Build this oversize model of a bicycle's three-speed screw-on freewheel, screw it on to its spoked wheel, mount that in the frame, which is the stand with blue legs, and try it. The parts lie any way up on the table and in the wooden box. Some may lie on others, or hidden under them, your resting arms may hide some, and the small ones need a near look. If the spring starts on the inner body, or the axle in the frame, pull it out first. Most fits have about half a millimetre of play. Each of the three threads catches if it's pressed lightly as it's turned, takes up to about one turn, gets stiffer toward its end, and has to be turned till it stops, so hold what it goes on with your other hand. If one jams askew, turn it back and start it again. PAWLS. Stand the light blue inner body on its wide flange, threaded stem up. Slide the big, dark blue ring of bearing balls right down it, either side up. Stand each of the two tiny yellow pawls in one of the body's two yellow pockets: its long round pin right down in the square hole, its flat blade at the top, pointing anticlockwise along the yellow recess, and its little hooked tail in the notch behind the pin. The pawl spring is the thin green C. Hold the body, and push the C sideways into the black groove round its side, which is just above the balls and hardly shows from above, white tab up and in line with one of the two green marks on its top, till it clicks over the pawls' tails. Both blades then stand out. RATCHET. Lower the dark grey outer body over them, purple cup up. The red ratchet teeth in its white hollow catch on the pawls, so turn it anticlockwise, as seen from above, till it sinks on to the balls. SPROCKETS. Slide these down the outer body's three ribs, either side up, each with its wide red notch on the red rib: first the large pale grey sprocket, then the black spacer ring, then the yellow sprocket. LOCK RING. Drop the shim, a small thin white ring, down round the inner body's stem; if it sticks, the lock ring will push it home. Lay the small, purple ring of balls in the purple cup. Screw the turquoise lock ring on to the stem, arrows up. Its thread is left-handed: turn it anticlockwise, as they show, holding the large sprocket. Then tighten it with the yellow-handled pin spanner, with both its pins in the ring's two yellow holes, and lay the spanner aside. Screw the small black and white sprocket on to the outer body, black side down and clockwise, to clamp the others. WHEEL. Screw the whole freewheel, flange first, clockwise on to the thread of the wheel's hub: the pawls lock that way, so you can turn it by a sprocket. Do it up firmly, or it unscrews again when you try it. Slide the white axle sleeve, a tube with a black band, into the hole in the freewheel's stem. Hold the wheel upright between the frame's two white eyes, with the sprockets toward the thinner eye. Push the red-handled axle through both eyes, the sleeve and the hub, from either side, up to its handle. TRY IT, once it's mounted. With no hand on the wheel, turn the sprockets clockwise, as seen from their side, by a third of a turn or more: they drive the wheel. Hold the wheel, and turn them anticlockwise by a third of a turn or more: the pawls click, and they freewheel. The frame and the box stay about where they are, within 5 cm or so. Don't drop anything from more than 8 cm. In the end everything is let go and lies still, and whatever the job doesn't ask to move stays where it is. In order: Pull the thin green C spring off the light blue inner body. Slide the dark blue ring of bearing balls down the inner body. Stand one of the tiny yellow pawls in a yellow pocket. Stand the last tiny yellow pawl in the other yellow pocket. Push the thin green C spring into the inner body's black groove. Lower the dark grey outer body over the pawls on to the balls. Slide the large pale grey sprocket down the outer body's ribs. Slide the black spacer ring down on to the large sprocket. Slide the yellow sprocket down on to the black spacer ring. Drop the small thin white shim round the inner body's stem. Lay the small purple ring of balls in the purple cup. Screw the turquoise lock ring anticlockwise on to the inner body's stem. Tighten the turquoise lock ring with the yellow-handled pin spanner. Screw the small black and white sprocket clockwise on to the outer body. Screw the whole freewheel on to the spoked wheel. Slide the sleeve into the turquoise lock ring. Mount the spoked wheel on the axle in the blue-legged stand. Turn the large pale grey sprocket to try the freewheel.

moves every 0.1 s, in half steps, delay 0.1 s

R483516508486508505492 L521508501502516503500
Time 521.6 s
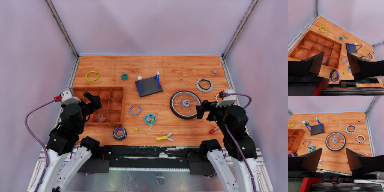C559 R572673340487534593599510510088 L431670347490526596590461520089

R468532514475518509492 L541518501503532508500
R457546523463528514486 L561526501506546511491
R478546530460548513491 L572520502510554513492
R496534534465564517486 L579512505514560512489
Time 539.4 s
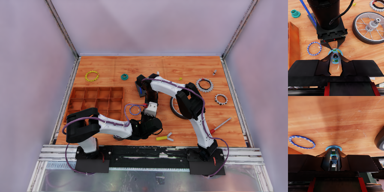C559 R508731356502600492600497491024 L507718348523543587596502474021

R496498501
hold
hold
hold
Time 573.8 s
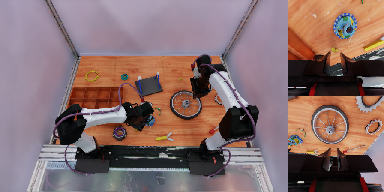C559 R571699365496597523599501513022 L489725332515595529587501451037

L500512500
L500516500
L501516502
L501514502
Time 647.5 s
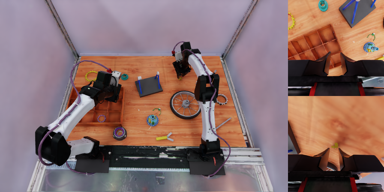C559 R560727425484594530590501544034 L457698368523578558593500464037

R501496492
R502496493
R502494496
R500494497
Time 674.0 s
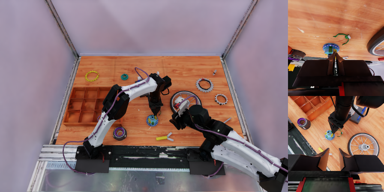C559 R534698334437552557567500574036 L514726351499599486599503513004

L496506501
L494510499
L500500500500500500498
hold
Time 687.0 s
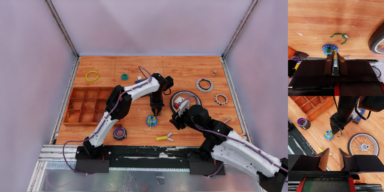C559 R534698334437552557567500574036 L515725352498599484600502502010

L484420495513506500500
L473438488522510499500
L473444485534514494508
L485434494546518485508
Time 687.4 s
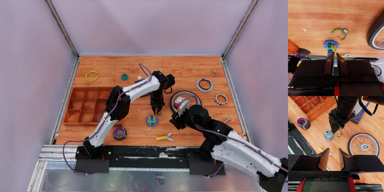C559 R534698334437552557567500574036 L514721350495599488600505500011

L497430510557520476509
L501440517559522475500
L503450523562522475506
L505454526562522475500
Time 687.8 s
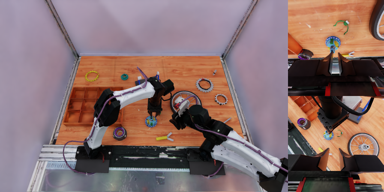C559 R534698334437552557567500574036 L511717346500600507600501491021

L509452528562522475506
L510446530563524474500
L512442531563524474506
L512442531565524473500
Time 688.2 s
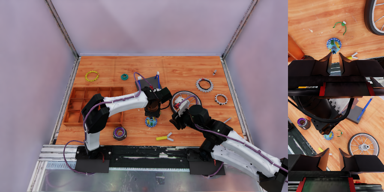C559 R534698334437552557567500574036 L509717344509595529598497480027

L513440530566522474506
L514440532566522474500
L516438531566520474505
L517434532565520473500
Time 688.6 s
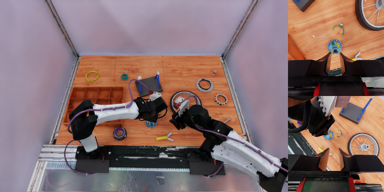C559 R534698334437552557567500574036 L508717343520585549594497467033

R497508510487508500500 L517432532565520473500
R493514520473518501500 L519428531566520472500
R490520530462526499500 L518430529565518470500
R486514534457530503500 L518430527564516471500
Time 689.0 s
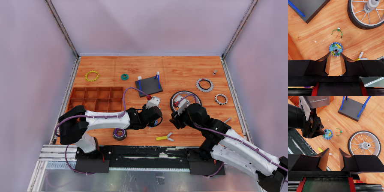C559 R534701336441557557571503570036 L507716343532569564590499455035

R483508531456530506495 L521450527552512473500
R485508527456532506495 L523470530543508474500
R485508524456534506495 L523466530531502478500
R487512523455534504500 L522460526524500482500
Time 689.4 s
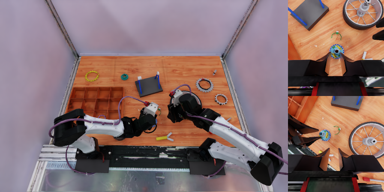C559 R532705342451569552581516556031 L507719343542555573586503448035

R489516521454536503500 L523450523518498484500
R491518522456538501500 L517452519515498486500
R492518519456540501500 L511460517511498491500
R493518518456540499500 L507466515511498494500
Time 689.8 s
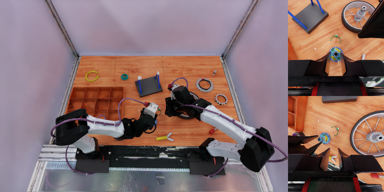C559 R530708347459579545590525536030 L509717344545549575586501448035

R493518518456542499494 L507468512509498495500
R493518518456544499494 L506472511506500495500
R497520515456544496494 L506476508504500495500
R498520514456546496500 L506478505502500493500
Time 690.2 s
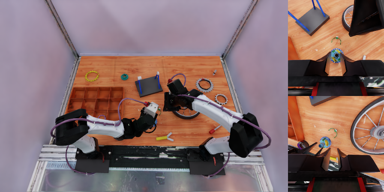C559 R528711353468587537595529513024 L509716345544546577586503449035

R497518512457546493500 L507484502
R499520511457546493500 L506492501
R499520511457546490500 L504498502
R502520509457548490500
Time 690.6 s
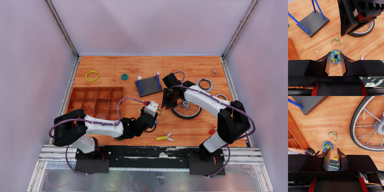C559 R526714358477593527595527488023 L510713346546544577586502448035

R503520508457548487500
R504520505457550487500
R504520505458550484500 L499504498
R505520504458550484500
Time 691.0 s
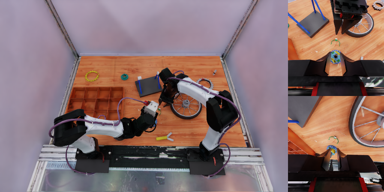C559 R524717363485597516591520463023 L510713346546544577586501448035

R506522501458550482500
R507522500458548482500
R510516487466536486500
R514518479473524488500
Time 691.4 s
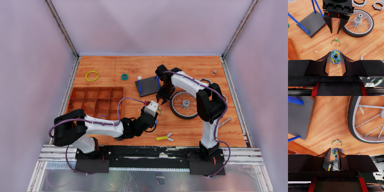C559 R522721369492600505581509442023 L510713346546544577586501448035

R518516471480516490500
R513518475483510491500
R513522477484508492500
R515528476484506492500
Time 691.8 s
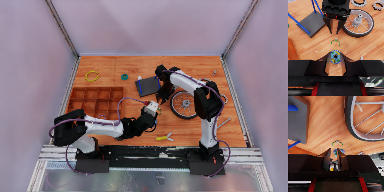C559 R522723369494600501577505436023 L510713346546544577586501448035

R514526479484506492500
R513528480487506493500
R514526479487506493500
R513520477487504493500
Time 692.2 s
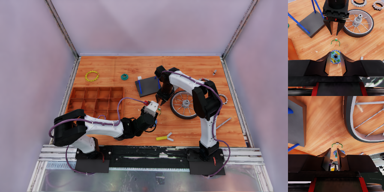C559 R522725369495600499576504435023 L510713346546544577586501448035

R513514477488504494500
R513512477488504494500
R513512477488502494500
R515512476487502493500
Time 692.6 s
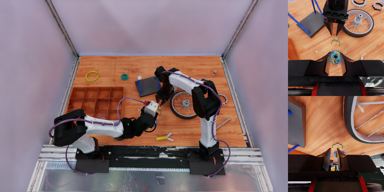C559 R522726369495600499575504434023 L510713346546544577586501448035

R515510476488502494500
R513508480490502493500
R511502484492502496500
R504498492
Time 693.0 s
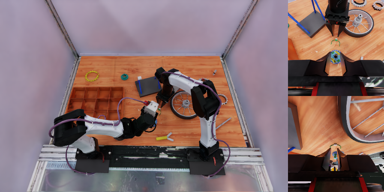C559 R524727367497600495574499433023 L510713346546544577586501448035

hold
hold
hold
R498498504
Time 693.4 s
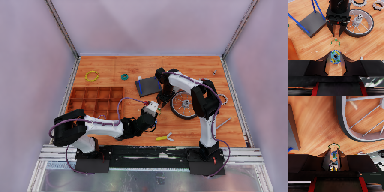C559 R524727366498600493574497433023 L510713346546544577586501448035

R498498504
R498498504
R498498504
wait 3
L500506497
L500510493
L500510493
L500512497
L503514498
L503514498
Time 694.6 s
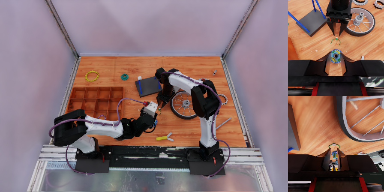C559 R524727366497600494574498433023 L509714345546545577586501448035

L503516498
L503516498
L504512499
L504514499
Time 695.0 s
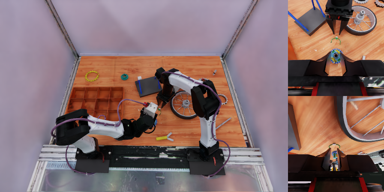C559 R524727366497600494574498433023 L509717345545545577586501449035

L504514499
L504512499
L503510498
L503504498
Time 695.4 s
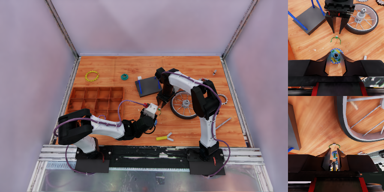C559 R524727366497600494574498433023 L509719345545545577586501449035

L504502499
L503502498
L503502498
hold
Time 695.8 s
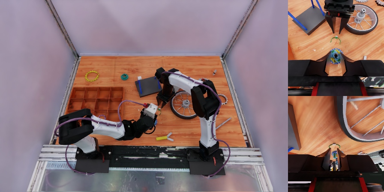C559 R524727366497600494574498433023 L509719345546545577586501448035

hold
hold
hold
L500498503
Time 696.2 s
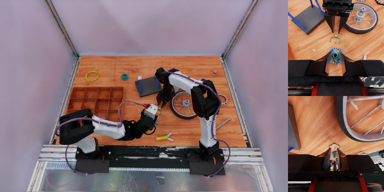C559 R524727366497600494574498433023 L510719345546545577585501448035

hold
L500498503501498502466
L501498502501500502466
L500498500500500500478
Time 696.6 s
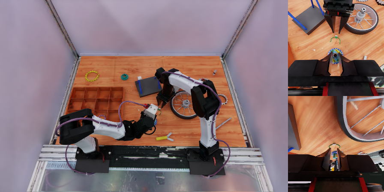C559 R524727366497600494574498433023 L510719345545545577586501449023

L500498500500500500479
L500498500500500500479
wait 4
R502504503
R505506506
R507508510
R507508512
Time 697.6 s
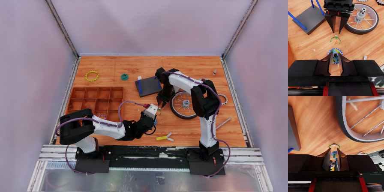C559 R525728366498600493574497432023 L510719345545545577586501449022

R503510510
R499514508
R498514507
R496518505
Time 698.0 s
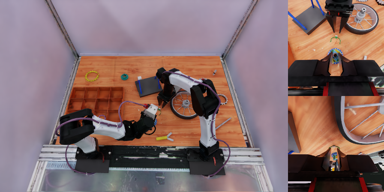C559 R525729367498600492573496432023 L510719345545545577586501449022

R498520504
R498520501
R502524499
R504528495
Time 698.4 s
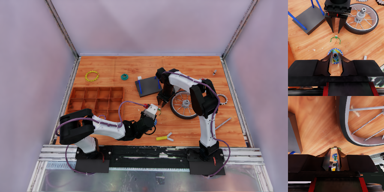C559 R525730368497600494573498432023 L510719345545545577586501449022

R504526495
R504522495
R502516496
R504514495
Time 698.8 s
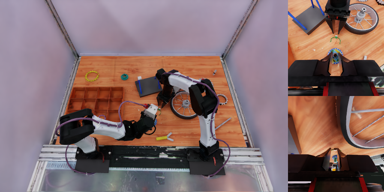C559 R525732368497600494573498432023 L510719345545545577586502449022

R504512495
R505512494
R504510495
R503506498
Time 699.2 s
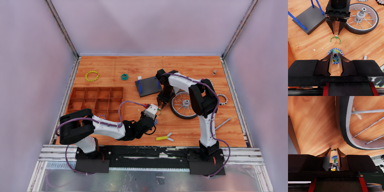C559 R525733368497600494574498433023 L510719345545545577586502449022

hold
hold
hold
hold
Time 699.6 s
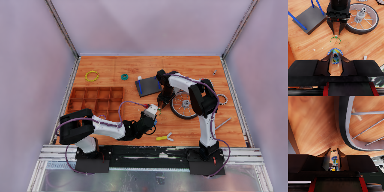C559 R525734368497600494574498433023 L509719345545545577586502449022

R496498495
R494498492
R491498492
R490498490
R491498492
R491498492
R491498492
R493498490
R491498492
R493498490
R493498490
R493498490
R493498490500498500477
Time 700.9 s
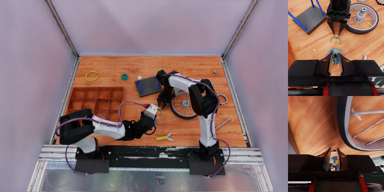C559 R525734368497600494573498432023 L509719345545545577586502449022

R493498490500498500477
R494498489499498498486
R500498493
R501498494
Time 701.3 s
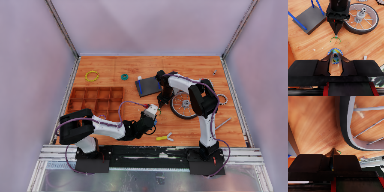C559 R524734367497600494574499433000 L509719345545545577586502449022

R502498496
R503498498
R503498498
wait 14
R501498502502500499520
R501498502502500499520
R500498503500500500517
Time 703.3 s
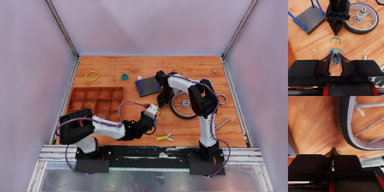C559 R524734366498600494574497433010 L509719345545545577586502449022

R496498505
R496498505
R496498505
R496498505
R495486504
R496472505
R496460505
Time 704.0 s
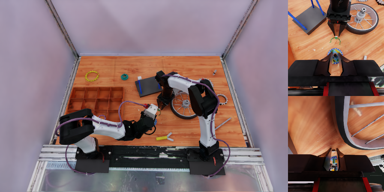C559 R525734366499600493574497433019 L509719345545545577586502449022

R495450506
R495458504
R497468502
R497478502
